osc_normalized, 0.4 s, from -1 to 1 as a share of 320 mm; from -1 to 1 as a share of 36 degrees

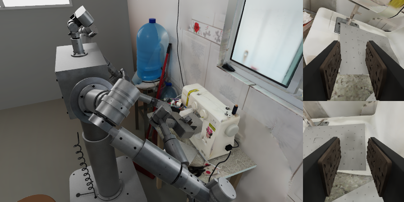R 438 -195 149, 83 19 -52, 13 -98 -15, 28. L 431 -37 144, 85 -26 -45, -6 -91 41, 27. Camera -45 -804 821, 31 77 -56, 93 -38 0

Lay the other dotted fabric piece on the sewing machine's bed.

[-0.012, -0.006, -0.024, -0.046, 0.058, 0.027, 0.30, 0.000, -0.001, -0.001, 0.000, 0.000, 0.000, 0.29]
